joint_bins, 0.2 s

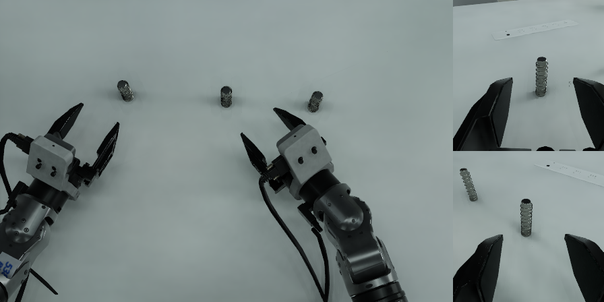R joints -18 -23 19 -1 21 12 19, 330 -51 69, 73 63 -28, 65 -76 -1, 52. L joints -18 63 -47 8 -57 -31 2, 328 168 72, 89 -42 -15, -43 -90 0, 51. Camera 111 -13 969, 20 1 -98, 5 -100 0

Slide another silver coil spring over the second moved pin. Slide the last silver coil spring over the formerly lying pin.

152 118 117 98 134 139 117 163 150 160 134 80 124 143 153 162
